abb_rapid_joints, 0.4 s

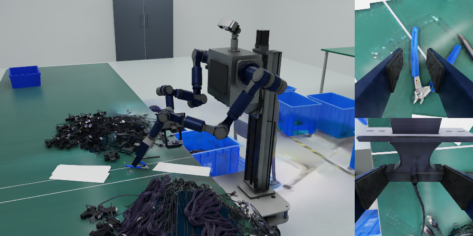R joints -76 123 77 -88 -10 103 -67, 366 36 66, 2 33 -94, 100 -8 -1, 74. L joints -119 -102 124 -72 -7 72 -1, 598 114 34, 40 -30 -87, -59 -81 1, 33. Camera 938 1682 857, -32 -88 -34, -94 34 0
T_ROB_R: MoveAbsJ [-75.6,122.8,76.6,-88.1,-9.8,103.2,-66.8], vmax, fine, tool0;
T_ROB_R: g_MoveTo 74.3;
T_ROB_L: MoveAbsJ [-119.2,-102.2,124.2,-71.9,-6.9,72.4,-1.1], vmax, fine, tool0;
T_ROB_L: g_MoveTo 33.3;

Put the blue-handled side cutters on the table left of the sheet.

T_ROB_R: g_MoveTo 55.1;
T_ROB_L: MoveAbsJ [-118.9,-102.3,124.2,-70.2,-6.8,70.7,-0.8], vmax, fine, tool0;
T_ROB_L: g_MoveTo 32.0;
